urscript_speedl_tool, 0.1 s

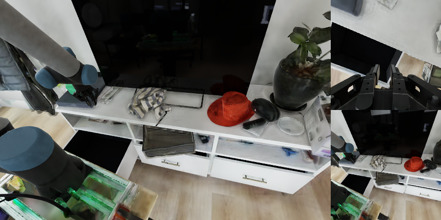R -464 548 658, 0 100 0, 99 0 13, 22. Camera 692, -7 70 71, 99 10 0

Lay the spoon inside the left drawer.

speedl(in_tool([-0.005, 0.306, 0.016, -0.02, 0.02, 0.69]), a=5)
rq_move(190)
